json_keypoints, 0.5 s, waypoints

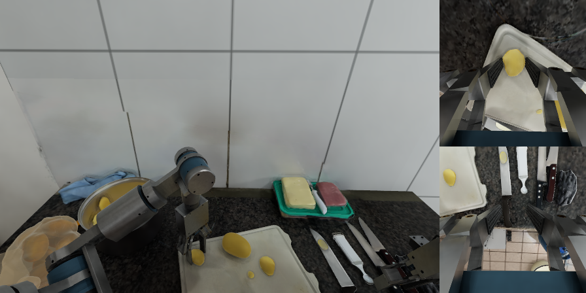R 289 -388 140, 26 0 -97, 0 -100 1, 52. L 445 70 20, 0 0 -100, 70 -72 0, 45. Base. Camera 43 4 641, 87 -2 -50, -2 -100 0
{"right": {"points": [258.1, -387.9, 255.7, 289.1, -352.4, 139.7, 289.4, -424.5, 140.0]}, "left": {"points": [445.5, 70.3, 139.9, 467.9, 46.7, 19.9, 422.5, 93.4, 19.9]}, "base": [0.0, 0.0, 0.000]}

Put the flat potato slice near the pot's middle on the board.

{"right": {"points": [258.1, -387.9, 255.8, 289.2, -351.3, 139.8, 289.6, -425.3, 140.2]}, "left": {"points": [445.4, 70.1, 139.9, 472.4, 42.2, 19.9, 418.0, 97.9, 19.9]}, "base": [0.0, -0.1, 0.000]}
